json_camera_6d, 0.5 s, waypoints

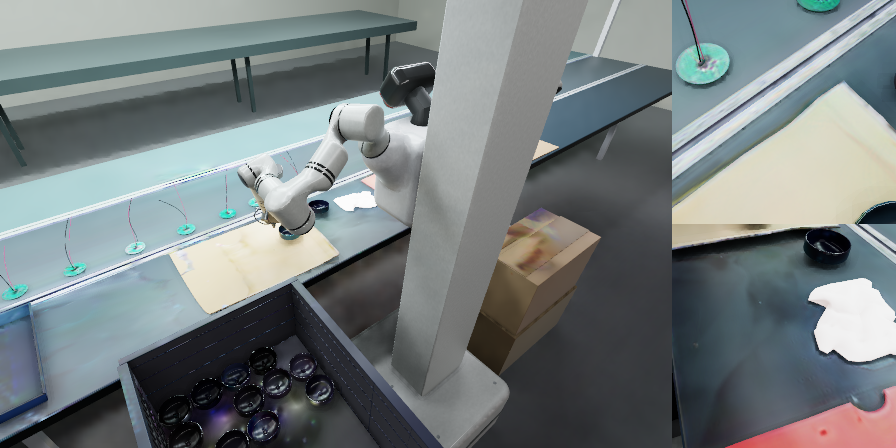R 310 -143 1395, -64 71 31, -28 -58 76, 25. L -187 0 1213, 4 40 92, 100 4 -6, 25. Camera 790, 0 -80 -60
{"right": {"position": [0.310, -0.143, 1.395], "rotation": [-0.719, -0.402, -0.566, -0.276, -0.582, 0.765], "gripper": 0.025}, "left": {"position": [-0.187, 0.000, 1.213], "rotation": [0.062, -0.917, 0.393, 0.997, 0.042, -0.059], "gripper": 0.025}}

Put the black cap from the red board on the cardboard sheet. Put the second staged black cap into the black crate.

{"right": {"position": [0.310, -0.123, 1.410], "rotation": [-0.720, -0.402, -0.567, -0.276, -0.583, 0.764], "gripper": 0.025}, "left": {"position": [-0.186, 0.019, 1.229], "rotation": [0.062, -0.919, 0.391, 0.997, 0.042, -0.061], "gripper": 0.026}}
